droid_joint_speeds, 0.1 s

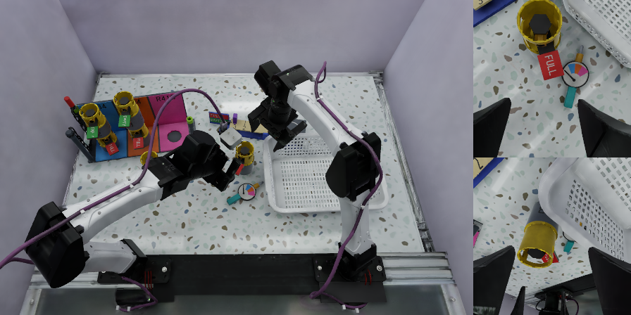R joints 29 120 119 -82 4 76, 352 -76 162, 13 1 -99, -72 -69 -10, 83. L joints -44 73 51 -18 0 0, 256 55 153, 54 -53 -65, -70 -71 1, 79. Camera -165 19 967, 49 -1 -87, -1 -100 0

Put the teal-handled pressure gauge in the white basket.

[-0.06, -0.19, -0.09, -0.18, 0.15, 0.03, 0.18, -0.02, 0.27, 0.06, 0.22, -0.06, -0.04, 0.06]
